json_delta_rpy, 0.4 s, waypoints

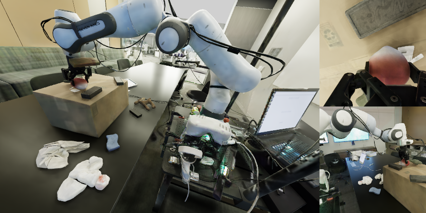R 813 114 308, 16 -5 -99, 23 97 -1, 74. Camera 193 565 595, 17 -83 -53, -95 -29 15

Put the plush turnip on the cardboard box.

{"arm": {"position": {"x": 9.4, "y": -10.6, "z": -9.6}, "rotation": {"roll": 0.4, "pitch": -1.9, "yaw": -0.6}, "grip": 0.40}}
